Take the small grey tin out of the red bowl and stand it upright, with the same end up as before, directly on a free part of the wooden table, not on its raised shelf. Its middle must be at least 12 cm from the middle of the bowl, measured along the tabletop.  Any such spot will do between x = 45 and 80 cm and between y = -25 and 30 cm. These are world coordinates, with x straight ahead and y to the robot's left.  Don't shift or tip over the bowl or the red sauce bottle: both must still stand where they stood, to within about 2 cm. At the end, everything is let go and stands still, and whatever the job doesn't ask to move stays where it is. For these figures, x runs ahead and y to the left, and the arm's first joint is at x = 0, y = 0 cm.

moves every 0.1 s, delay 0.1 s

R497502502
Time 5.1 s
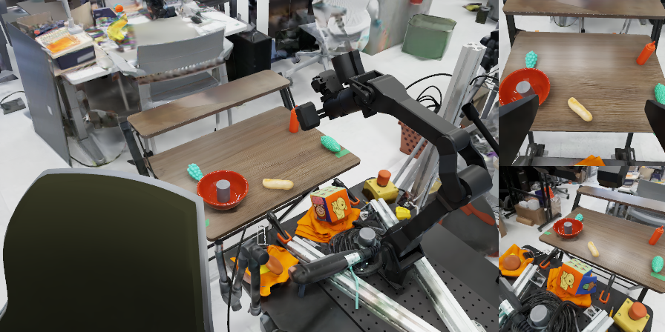C540 R544651488457563565583500555087

R489507506499498499500
R477515511497496498500
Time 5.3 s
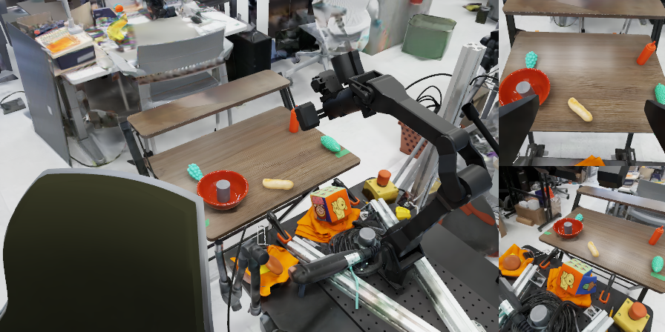C540 R543651488457563564583500555087

R465522516496494497500
R455530518495493497500
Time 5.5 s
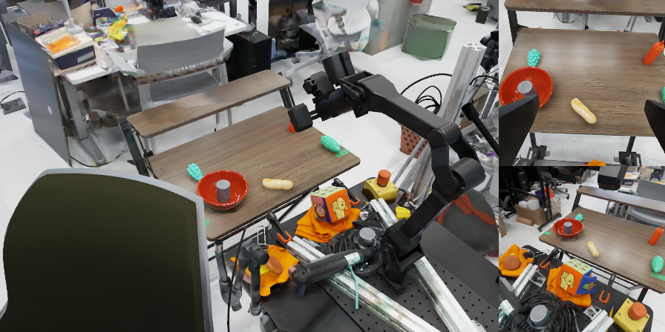C540 R538655491456566561582500558087

R447540517494492496500
R442548514494491495500
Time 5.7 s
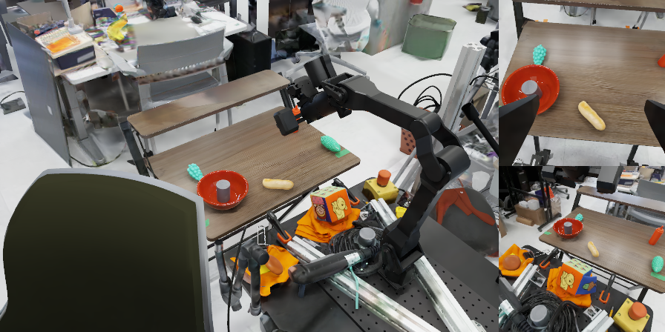C540 R528662494455569557578500562087

R439555510494491495500
R440561505494491495500
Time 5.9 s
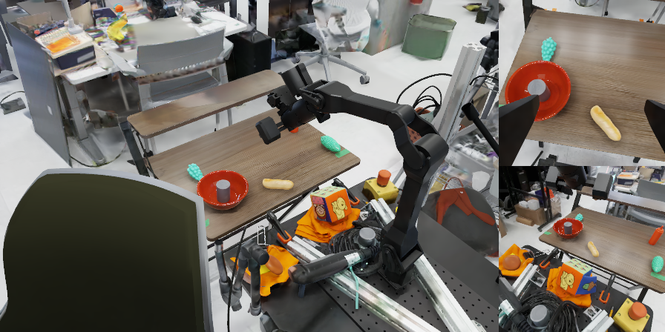C540 R516672497454573550574500567087

R443564499494491495500
R448563494495491494500
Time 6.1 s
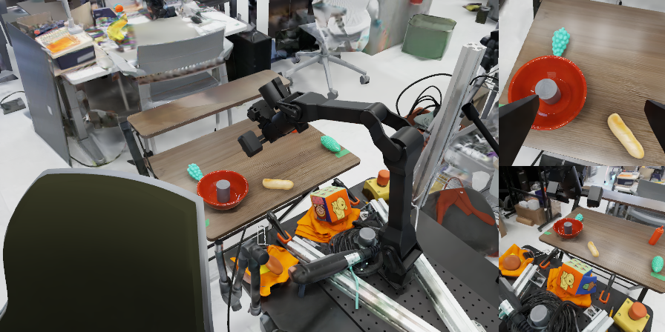C540 R505685497454577544570500572087

R456559490495492495500
R465551489496494496500
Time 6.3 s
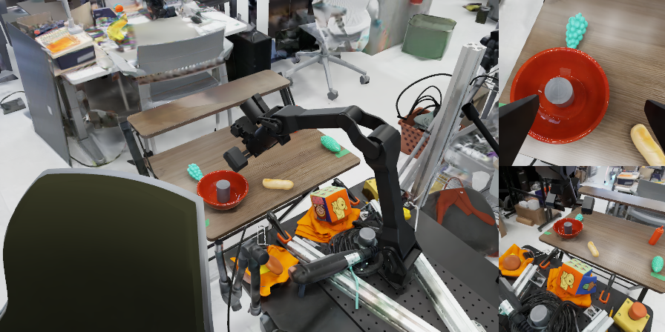C540 R495698496455580539565500576087

R475540491497496497500
R486524494499497498500
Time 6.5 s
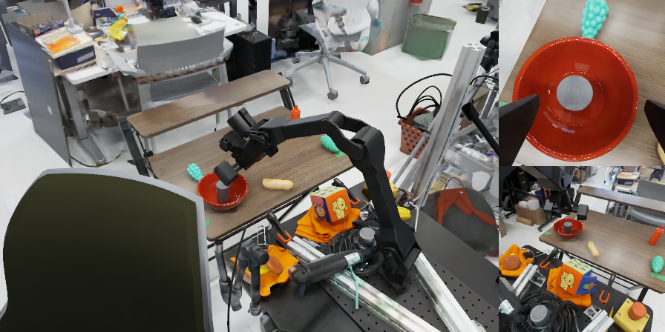C540 R489708493456583535562501578087

R494508497
hold
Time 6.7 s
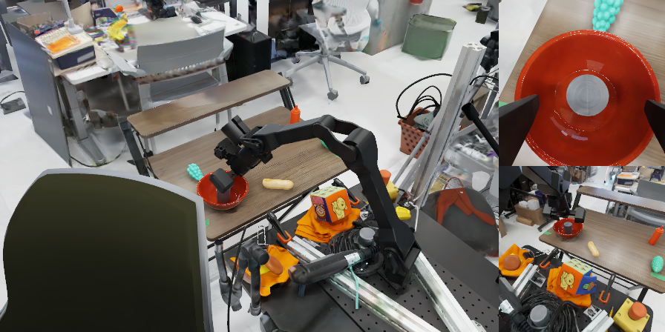C540 R486712492456583533561501579087

hold
hold
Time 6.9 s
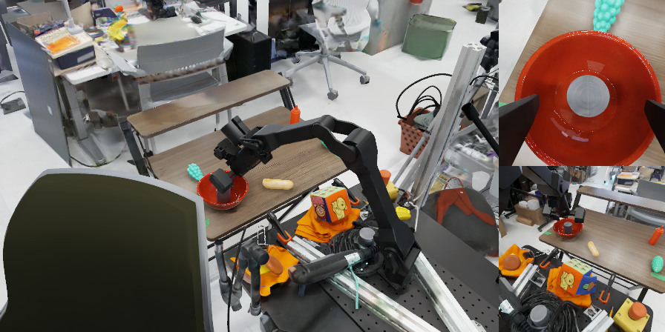C540 R486712492456583533561501579087

hold
R498506501
R497511502
R496511501
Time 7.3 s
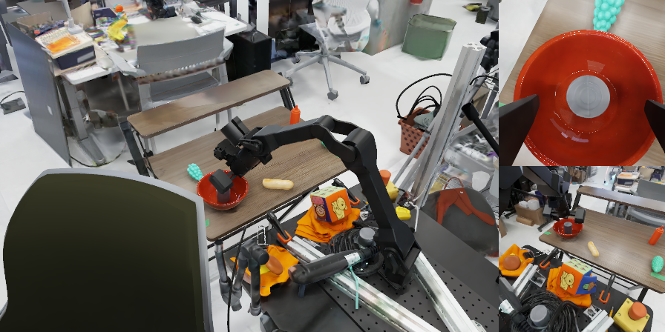C540 R486714492456583533561501579087

R496510501500501500490
R496511502500501500490
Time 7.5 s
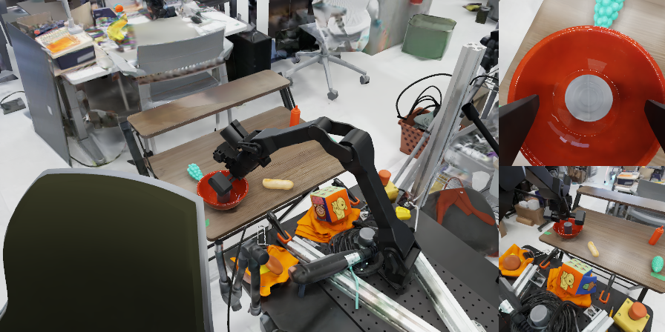C540 R485716493456583533561500579082

R496512502
R496512504500500500495
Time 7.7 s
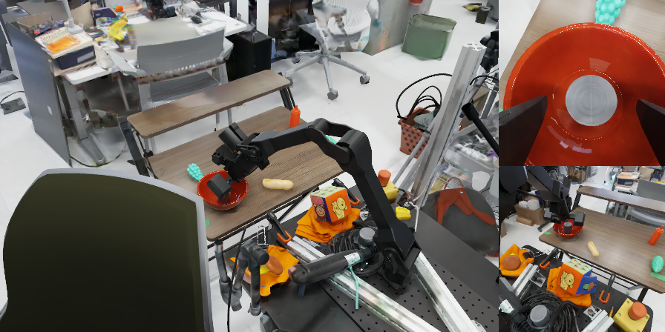C540 R484718493456583534561500579076

R495513504500500500490
R496511503
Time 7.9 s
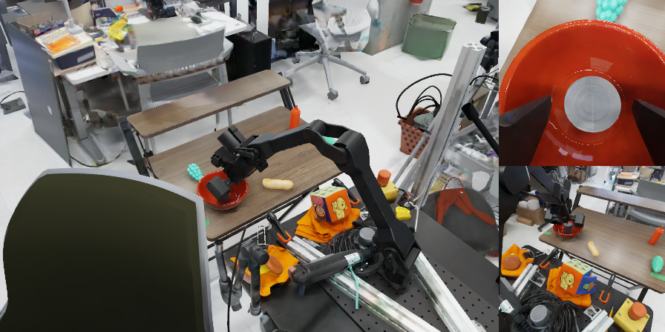C540 R483721493456583534561500579067

R496510502
R496510503
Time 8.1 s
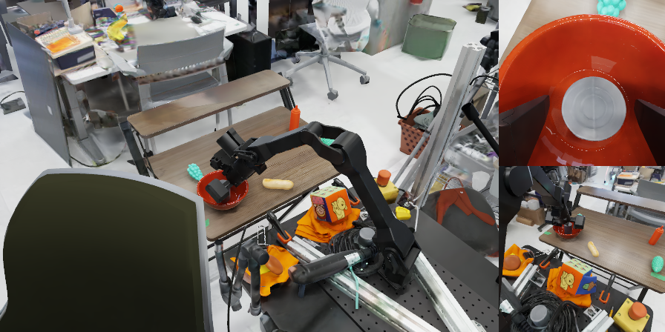C540 R483723494456584533561500579068

R497507502500500501460
R499502501500500500460
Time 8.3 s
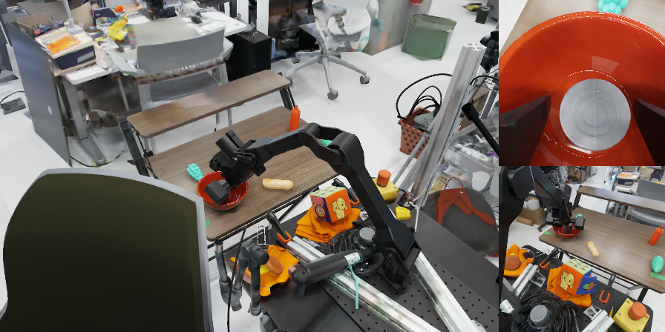C540 R482725494456583534561500579060

R500500500500500500460
R500499500500500500463
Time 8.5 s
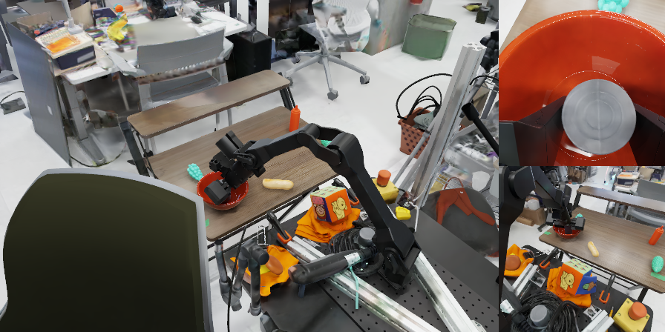C540 R482726494456583534561500579038

R500500500500500500463
R499499500500500500463
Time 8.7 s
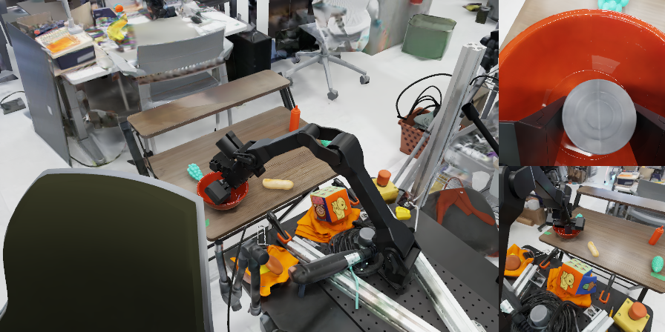C540 R482726494456583533561500579038

R499489500
R500479500
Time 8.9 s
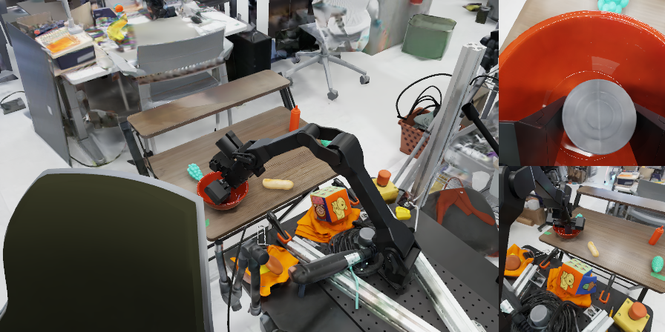C540 R482725494456583533561500579038

R503463505
R504452509500502501490
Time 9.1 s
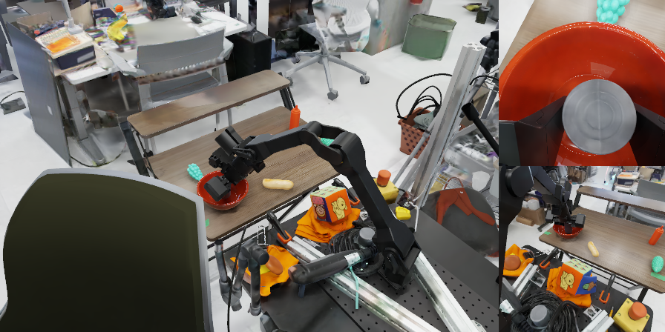C540 R482720495456584533561500579038

R512454520500505500490
R517459529500508500490
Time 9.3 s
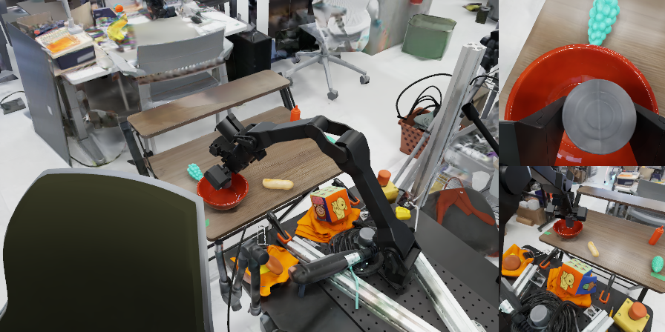C540 R483710497457583534562500578038

R518469530500508500490
R515475525500507500490
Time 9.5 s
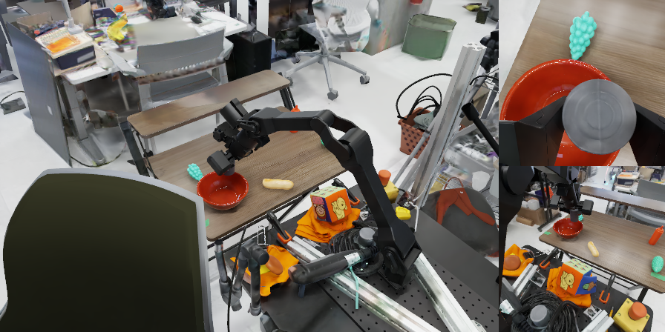C540 R487703504459583537567501574038

R508488512500504500490
R503496504
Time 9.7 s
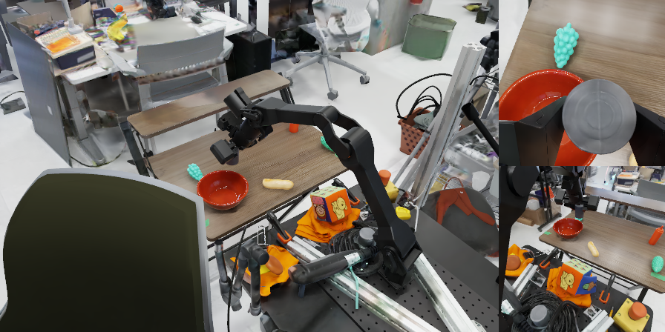C540 R489698508460583538570501572038

hold
hold
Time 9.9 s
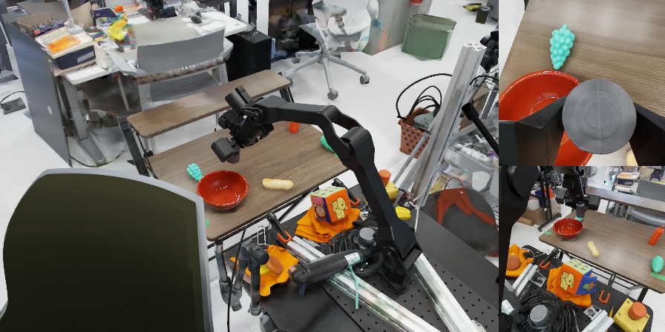C540 R489698508460583539570500571038

hold
hold
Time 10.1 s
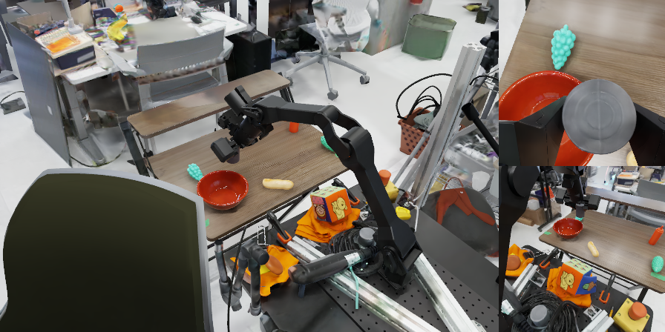C540 R489698508460583539570500571038

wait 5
R504508510500501500490
R515526537500506500490
R530547565500512500490
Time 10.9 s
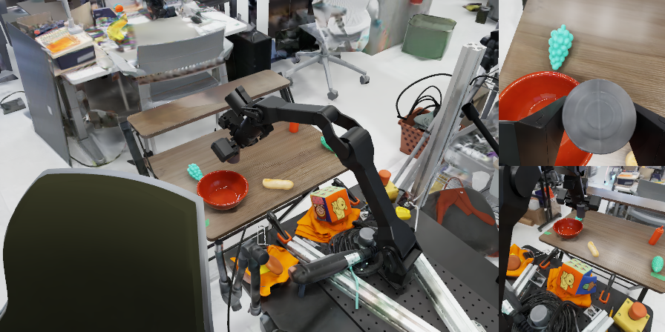C540 R490700511461583540572500570038

R544560577500515500490
R548558568500514500490
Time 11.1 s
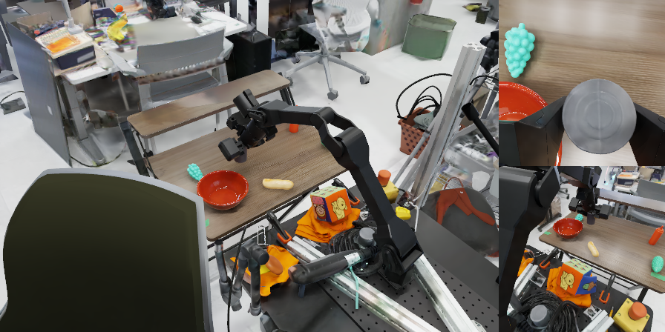C540 R498711525465583543578500563038

R536540545500510500490
R514517518500504500490
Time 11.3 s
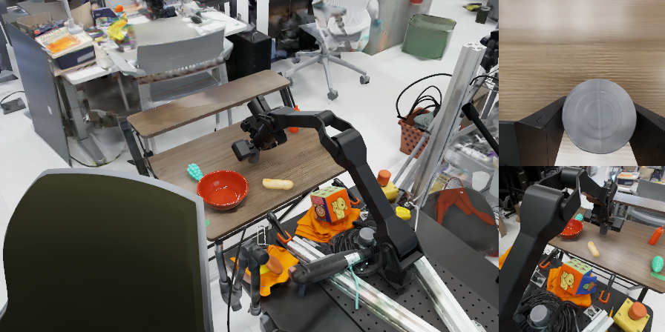C540 R508722538470584546584500555038

R500502503
R498499500
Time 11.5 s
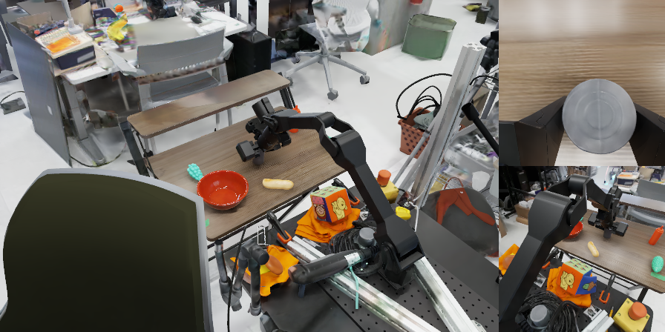C540 R510725541471584546585500553038

hold
hold
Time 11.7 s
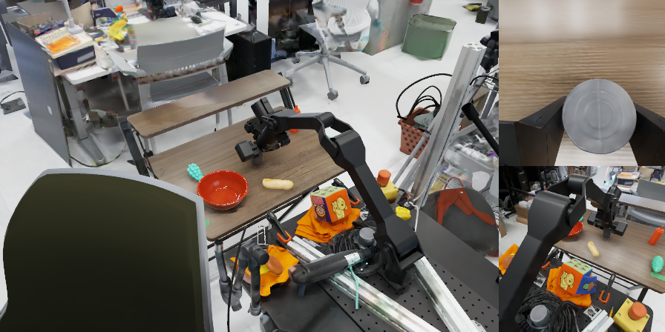C540 R509725540470583547585500553038

hold
hold
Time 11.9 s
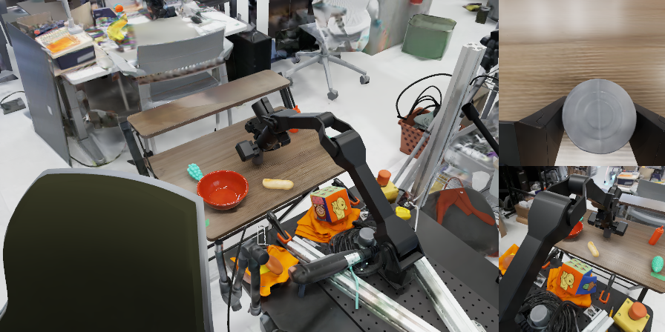C540 R510725541470583547585500553038

hold
R500501499
R500503500
R500505500
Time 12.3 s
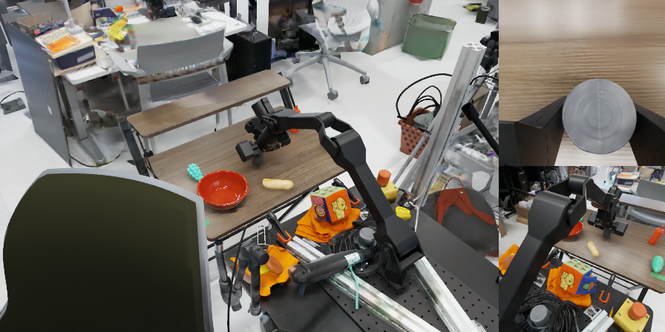C540 R510725540470584546585500553038

R500505500
R501504500
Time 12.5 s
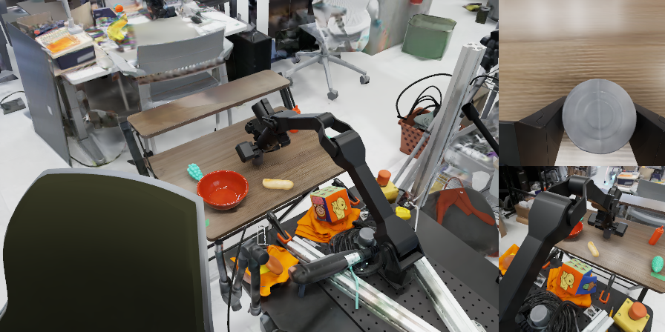C540 R510726540470583546585500553038

R500504500
R500505500
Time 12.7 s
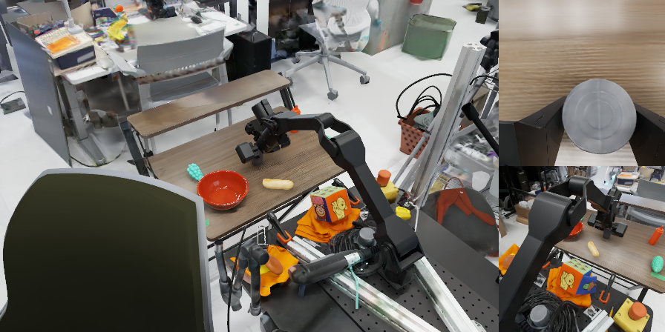C540 R510727540470583546585500553038

R500505500
R501505500
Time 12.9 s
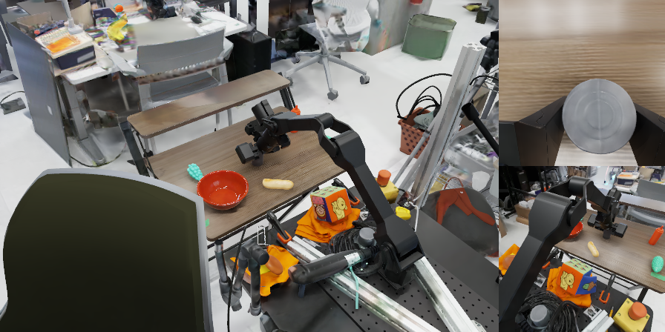C540 R509727541470583547585500553038

R501506500
R500500500
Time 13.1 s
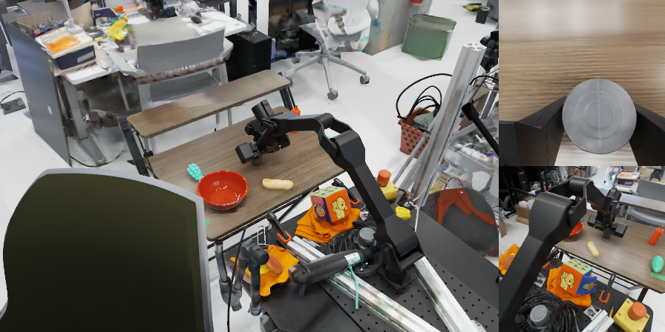C540 R509727541470583547585500553038

R500500500500500500490
hold
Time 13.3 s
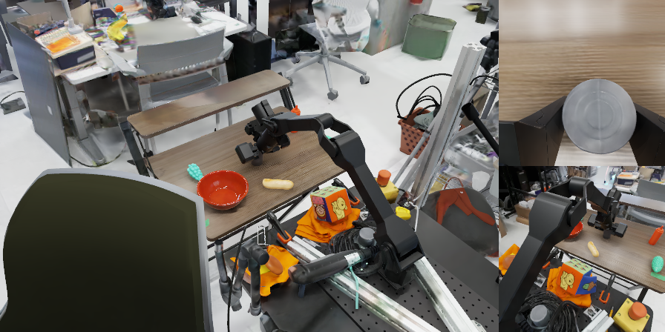C540 R509727541470583547585500553038

hold
R500502499
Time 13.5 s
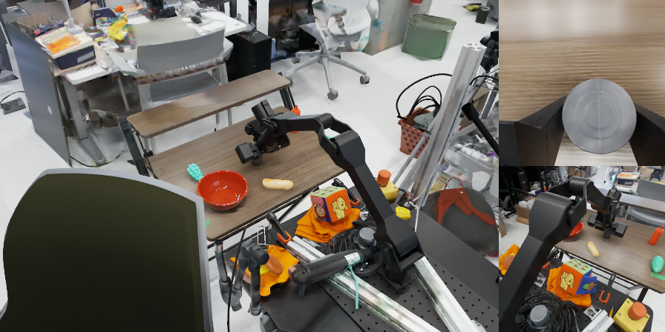C540 R509727541470583547585500553038

R500502499
R500501500500500500517
R500502499500500500517
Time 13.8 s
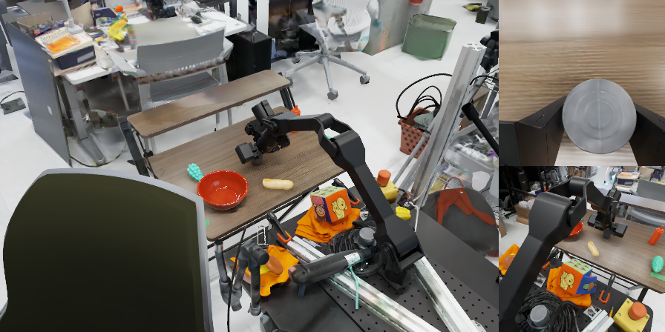C540 R509727541470583547585500553038

R500502499500500500517
R501500501
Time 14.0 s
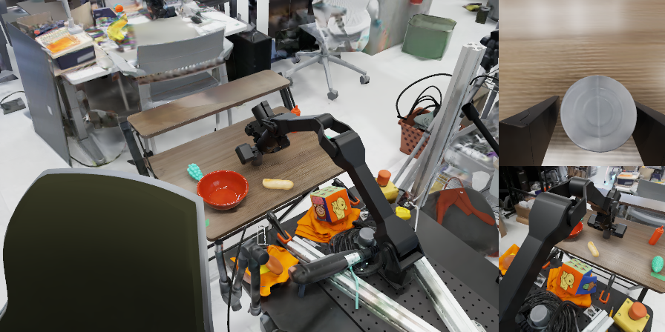C540 R509728540470583547584500553054

R500497502
R500498501
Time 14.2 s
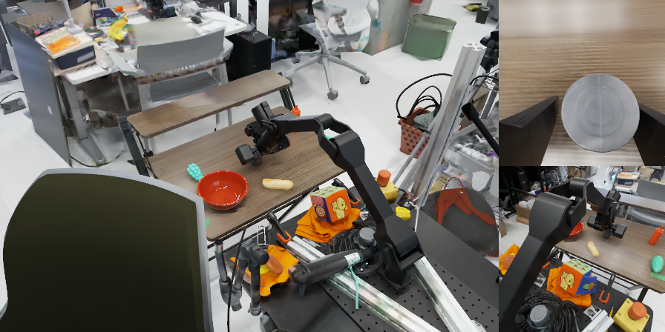C540 R509728540470583547584500554054

hold
hold
R501489498500500500533
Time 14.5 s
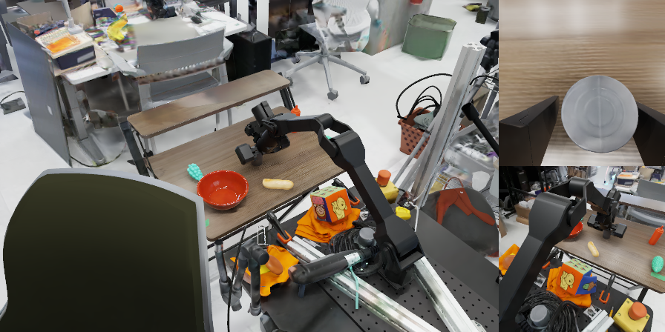C540 R509728541470583547584500554054

R503479496500500500533
R507463489500500500519
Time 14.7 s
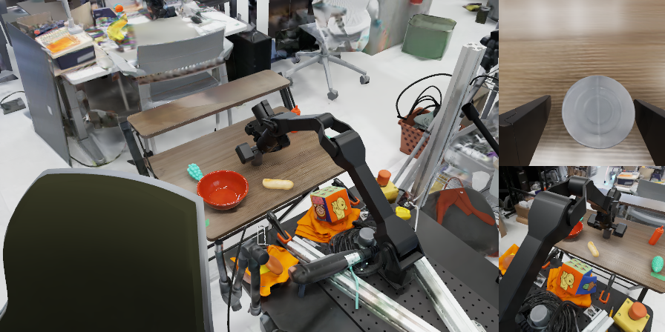C540 R509725540470583547584500554078

R511452483
R514448478
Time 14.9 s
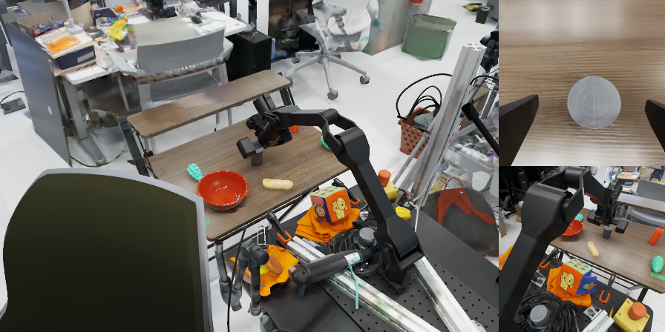C540 R511717538470583547584500554086

R516450476
R510472484
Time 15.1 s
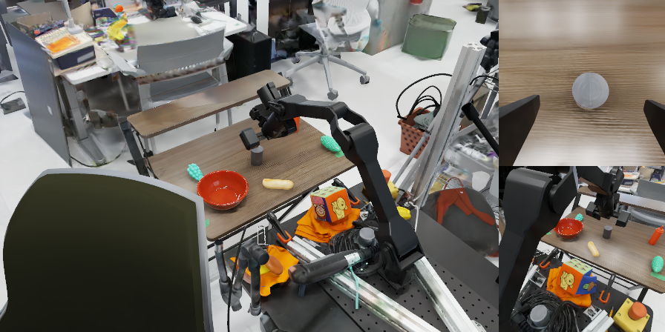C540 R514706534470583547584500554085

R503492494
hold
